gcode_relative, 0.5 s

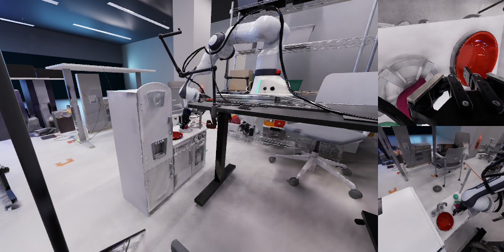R 573 100 59, 2 44 -90, 5 90 44, 24. Camera -240 977 434, 62 -73 -29, -77 -64 0

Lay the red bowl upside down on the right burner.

G91 G1 X0.9 Y18.1 Z-35.0 A0.0 B0.0 C0.0 S23.7
